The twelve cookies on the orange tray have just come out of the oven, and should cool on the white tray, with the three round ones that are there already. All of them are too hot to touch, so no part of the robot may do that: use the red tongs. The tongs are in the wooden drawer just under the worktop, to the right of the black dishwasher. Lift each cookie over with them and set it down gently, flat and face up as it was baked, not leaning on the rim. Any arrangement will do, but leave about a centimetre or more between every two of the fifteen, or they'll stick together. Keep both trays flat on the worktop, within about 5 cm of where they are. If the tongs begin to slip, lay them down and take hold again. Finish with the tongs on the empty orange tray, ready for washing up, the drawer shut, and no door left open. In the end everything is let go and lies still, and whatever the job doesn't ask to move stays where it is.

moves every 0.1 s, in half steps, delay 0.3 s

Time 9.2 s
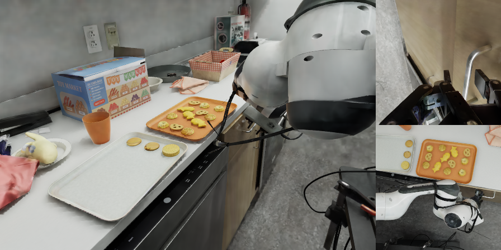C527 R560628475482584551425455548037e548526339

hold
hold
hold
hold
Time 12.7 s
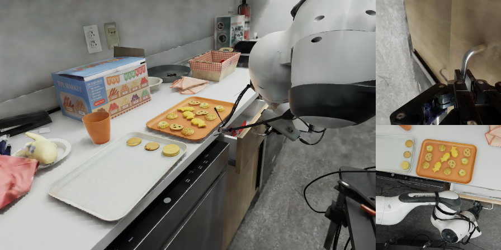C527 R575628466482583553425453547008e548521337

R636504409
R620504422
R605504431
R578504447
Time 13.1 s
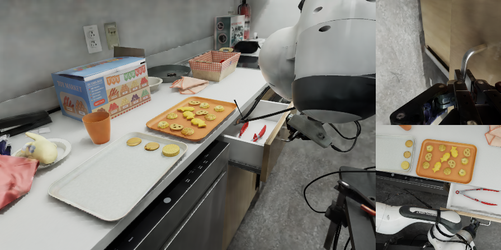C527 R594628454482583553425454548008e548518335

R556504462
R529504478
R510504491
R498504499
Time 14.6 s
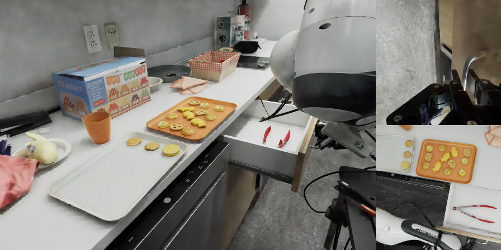C527 R612629440483584551425455549021e548517335

R513372486516514448500
R503360484519516438500
R460364487512514442500
R430376491507512450500
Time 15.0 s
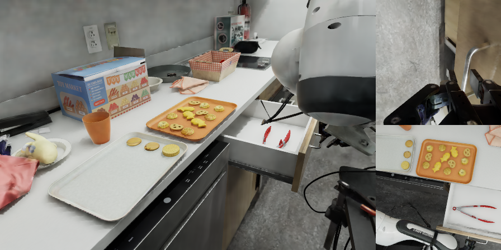C527 R615623438493584553421462549024e548516328

R432406505505510469500
R405434513496506489500
R429458517495506502500
R404466519487506510500
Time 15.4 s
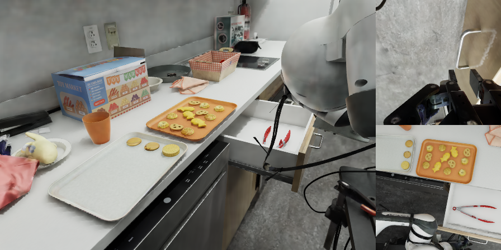C527 R612607433523580555415488552024e550510308

R421468520493506512500
R393466520487506514500
R367466518480506515500
R341468513474504515500
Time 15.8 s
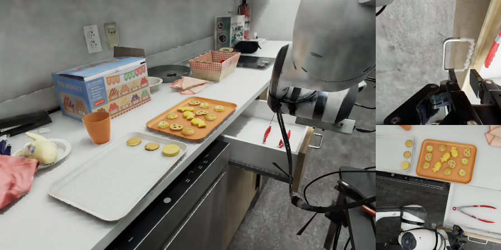C527 R601604432527583549415497552024e554498306

R329468512472504514500
R351494530468504519500
R380520554462506521500
R436548581463508523500
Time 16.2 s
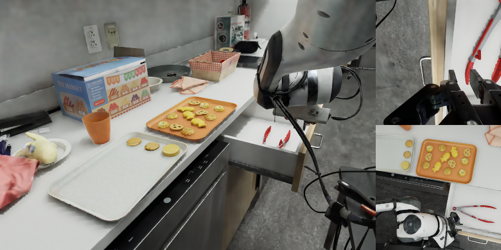C527 R583604431523590536414501552024e557492307

R482566601467508525500
R502558595475506522500
R500546579482506521500
R484520552491504516500
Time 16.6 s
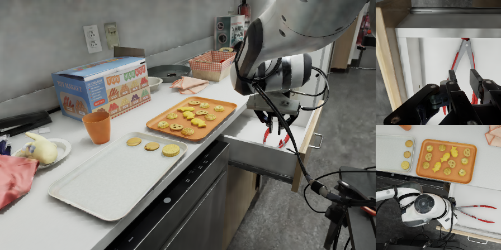C527 R567609434514597518414503551024e556492316

R471504531497502512500
R469494517501502507500
R473492512
R480492511
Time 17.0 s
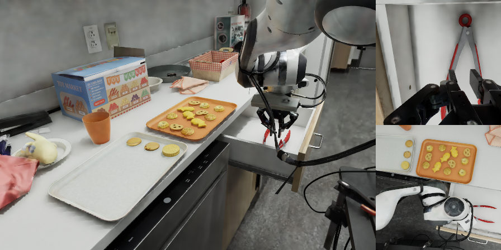C527 R571617443507600507415503553024e556494336

R484490511
R489492510
R494492508
R499494506
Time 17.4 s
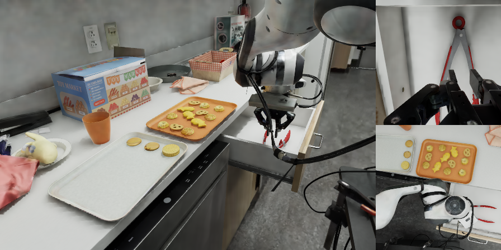C527 R569618444505600507415501552024e556494337

R503496503
hold
hold
hold
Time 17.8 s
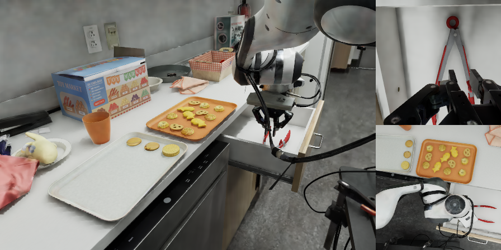C527 R567617445504600508415500553024e557494337

hold
R501500498498500499540
R502500501498500499540
R506514507501500498540
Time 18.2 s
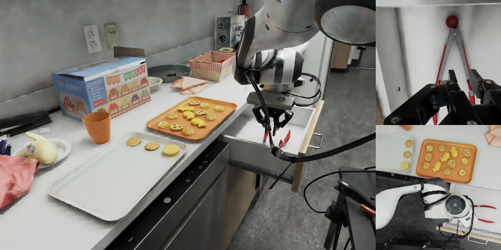C527 R567617445504600508416500554024e557494337

R508526512501498498540
R514548522501498498540
R519568530501498498534
R523578537502496496525
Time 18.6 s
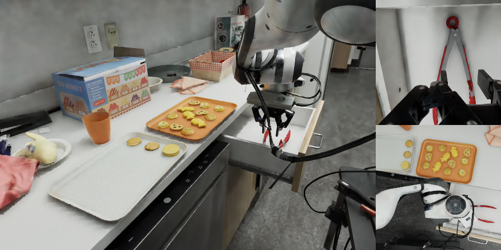C527 R567617445504600507416500554049e557494337

R525582537504496495516
R520576535504494495507
R514570528506494496500
R510562522506494496500
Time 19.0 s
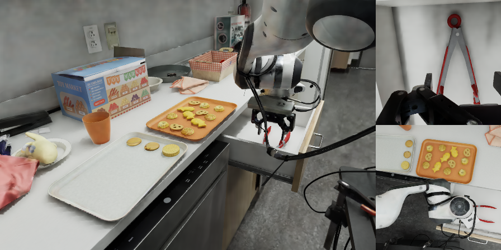C527 R569623446503600505417500555084e556498342

R509556519506494496500
R508552517504494495500
R509550515504494495500
R511540516506494496500
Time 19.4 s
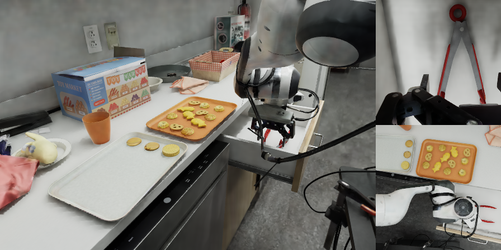C527 R570632448503600505417500555088e555503346

R511530516506494496500
R511522514506494496500
R510518513505494498500
R510516513505496498500
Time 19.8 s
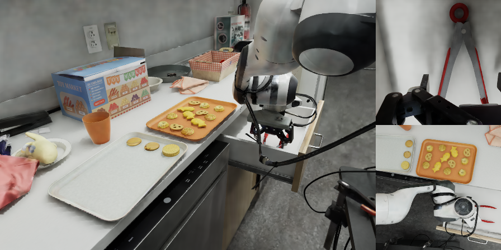C527 R570636449504600505417500555088e554507347

R512516512503496497500
R511516509503496497500
R508512508
R503506503
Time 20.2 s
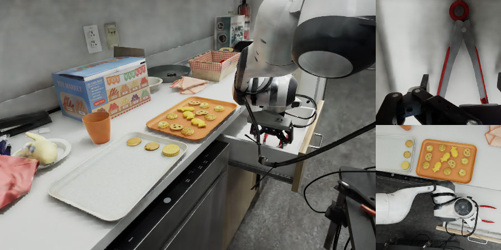C527 R570637449504600506416500555088e554508347

hold
hold
R498496499
hold
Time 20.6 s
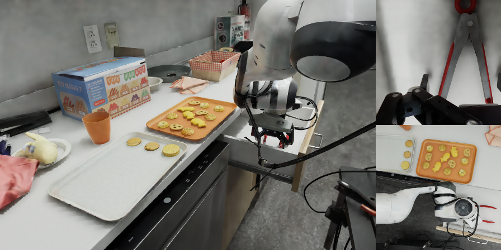C527 R571639450505600507415500553088e554509348

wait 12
R500498496
R500498496500500500465
R500498496500500500465
R500498496500500500468
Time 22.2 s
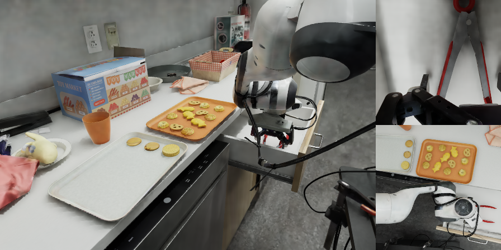C527 R571639451505600508415500553088e554509348

R499500497500500500478
R501500498500500500487
R503500499
R503486497
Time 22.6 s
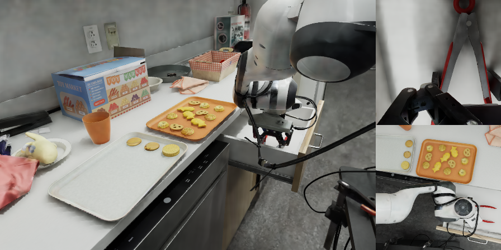C527 R571638451505600508415500553061e554509348

R503468499
R499438502
R493412501496500498500
R481386503493500495500
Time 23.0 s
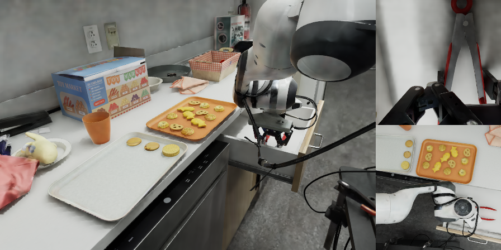C527 R571638451505600508415500553053e554508347

R473372506490502493500
R465366509489502491500
R464366512488502488500
R465356515490502489500
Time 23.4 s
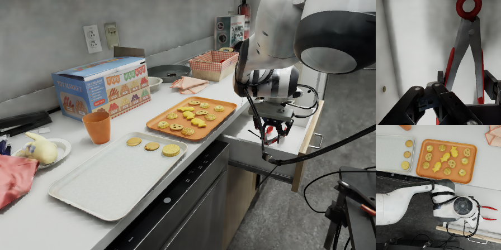C527 R571626452506599508415501552053e554504344

R469346517492504488500
R479326513493504490500
R486310507496504494500
R490298502498504495500
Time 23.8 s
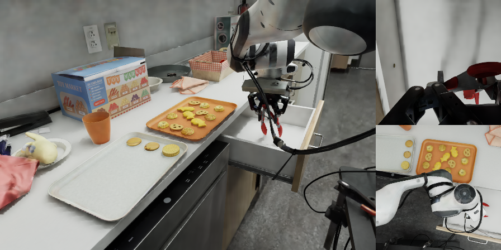C527 R566606454510599504415506552053e556497340

R490292498
R470298489497490497500e547424477
R450306480496478498500e551426474
R413356464498458499500
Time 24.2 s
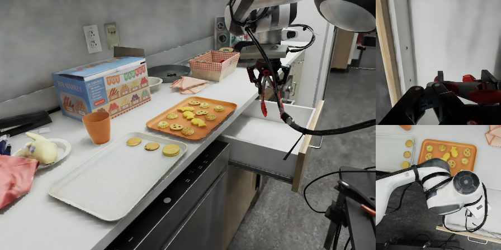C527 R565579455512599504415508552053e559489335

R387400450499440502500
R369448440500426500500
R366474437501420498500
R366486441503418497500
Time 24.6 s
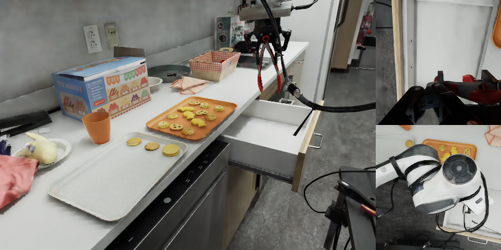C527 R559554453509600505409506541053e565479330

R369492446506418501500
R370492449505418502500
R370488447505416502500
R370486447505416504500
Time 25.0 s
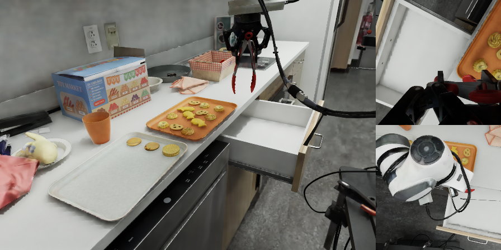C527 R539552442504600506400504502053e568475323

R366482447507416505500
R363480448506416507500
R362480450507416505500
R375492456507418505500
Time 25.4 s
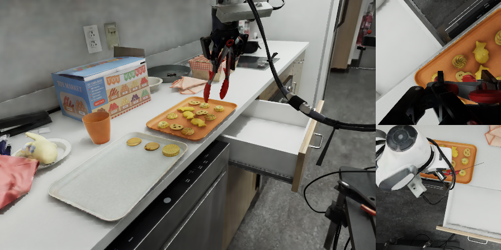C527 R520554433498600508408501461053e569474319

R389504464507420505500
R424514484505434502500
R452518499505450502500
R474508510504468502500
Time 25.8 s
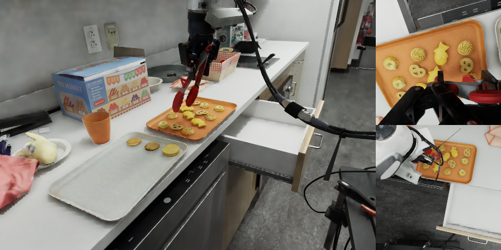C527 R502556423491599506432498427053e570472318

R481496513504482502500
R483486510504490502500
R479484508504494502500
R480484506
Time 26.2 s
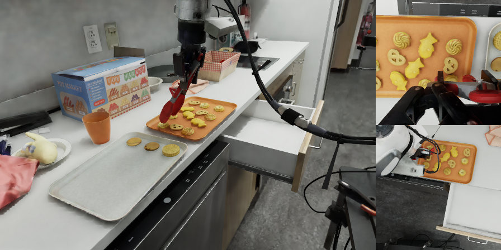C527 R496561421489599504451498413053e570473320

R480486506
R486488507
R492492508
R499496506
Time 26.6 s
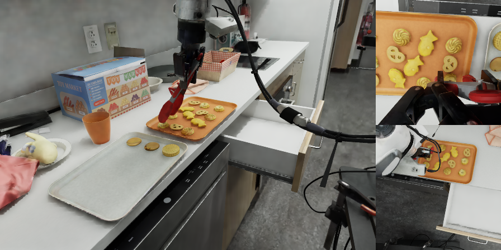C527 R495560421488599504453498411053e570473321

R503500503
R504502500
hold
hold
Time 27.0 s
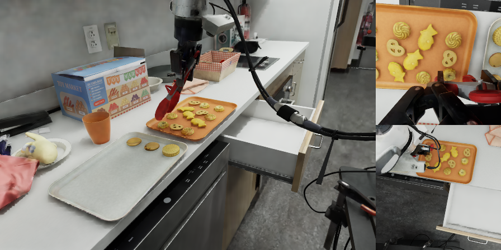C527 R493559422487599505455499411053e570473322

hold
Re520484515
Re537468534
Re554456552
R500494496e567452562
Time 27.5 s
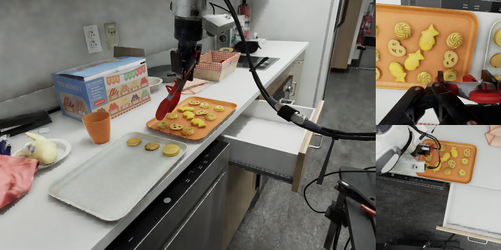C527 R494559422488599506455500411053e571472323

R502492496496502505500e573452567
R504494495e576458571
R507500494e573466572
R506508496e566476569
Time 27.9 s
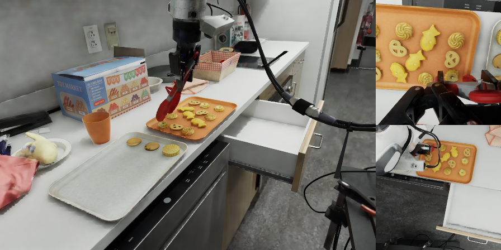C527 R493559423489599506454501411053e576468329

R505514498
R505518504
R503518508
R499514506
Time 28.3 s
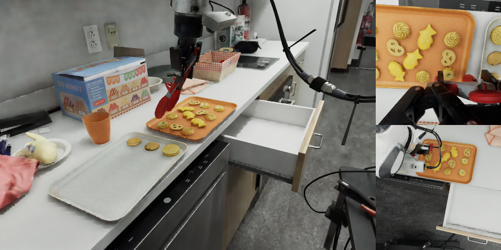C527 R493557421487599504454498411053e587463339

R497506507
R496502509
R498502510
R498500510
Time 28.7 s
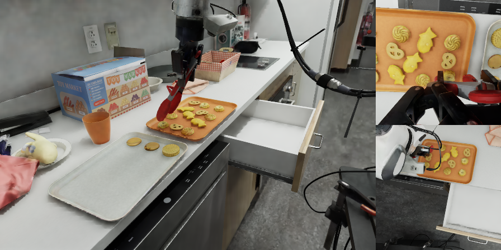C527 R494559421488599505454498411053e589462341

R497500507
R494498504
R495498502
R496500500
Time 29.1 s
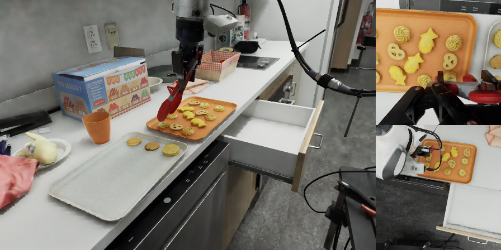C527 R494559421488599505453499412053e589462342

hold
hold
hold
hold
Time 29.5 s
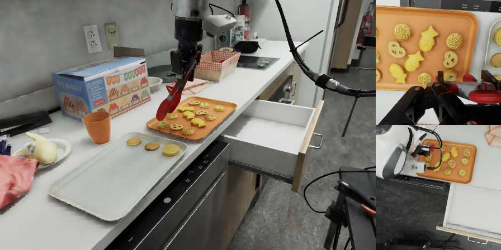C527 R494559422488599506453499412053e589462342

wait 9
R500508500501500503500
R500518500504498506500
R500530500503498508500
R500540500504498511500
R499542497503498508500
R498538495501498507500
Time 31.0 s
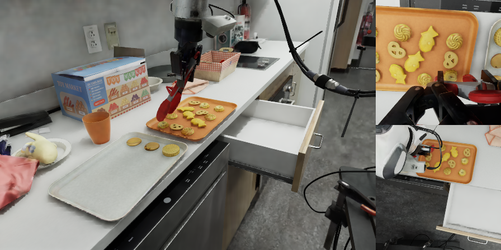C527 R494560422488599506453499412053e589463342

R495534496501498507500
R495530498501498507500
R495524498500498509500
R495518498500498509500
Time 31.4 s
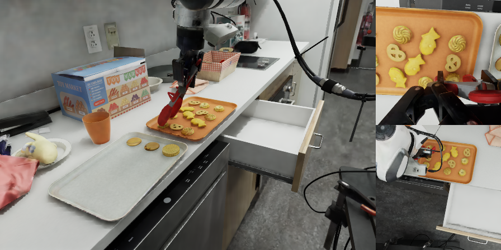C527 R494564422487599507453500412053e588463342

R495512498499498508500
R495508498499496506500
R495508498499496506500
R495508498499496506500
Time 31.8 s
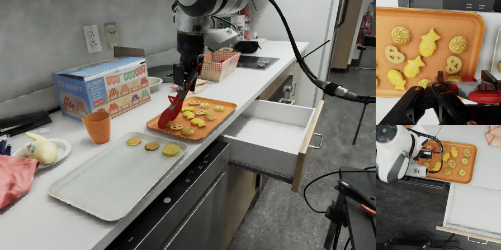C527 R494567422487599507453500412053e588463342

R496506498499498506500
R498506499
hold
hold
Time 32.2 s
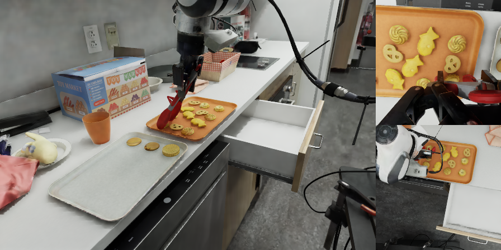C527 R494567422485599507453499412053e588463342

hold
hold
hold
hold
